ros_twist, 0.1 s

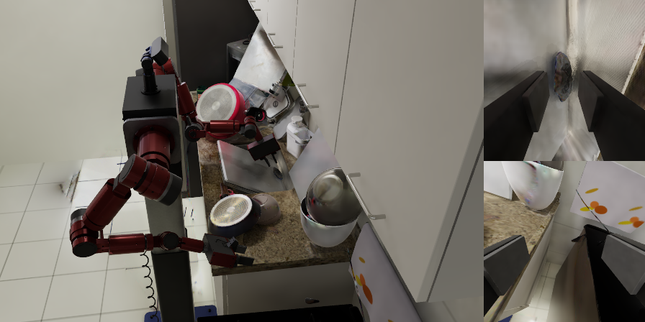R 285 -432 282, 92 1 -40, 14 -95 29, 77. L 546 375 107, 43 -1 -90, 90 -3 43, 30. Camera 109 -1553 1459, 12 82 -56, 99 -14 0

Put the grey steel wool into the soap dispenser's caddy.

right_twist: {linear: {x: 0.000, y: 0.000, z: 0.000}, angular: {x: 0.00, y: 0.00, z: 0.00}}
right_gripper: {position: 0.077}
left_twist: {linear: {x: 0.004, y: 0.006, z: -0.024}, angular: {x: 0.00, y: 0.00, z: 0.00}}
left_gripper: {position: 0.029}
